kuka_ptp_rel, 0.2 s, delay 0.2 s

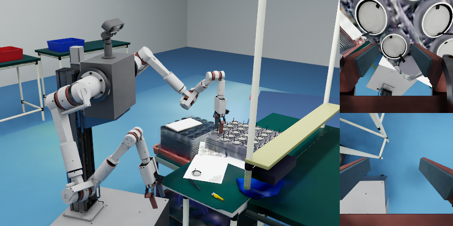R joints 113 -72 -82 -117 21 125 3, 454 -399 28, 28 1 -96, -2 -100 -2, 78. L joints -131 -73 132 -105 -46 121 -87, 568 298 94, 0 -1 -100, 53 -85 1, 58. Torso joints 515. Base. Camera 897 -1636 902, -29 89 -34, 95 31 0

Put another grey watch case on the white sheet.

L: PTP_REL {A1 0.05, A2 0.03, A3 0.00, A4 0.04, A5 0.08, A6 -0.10, A7 0.06}
L: GRIP(58.3)
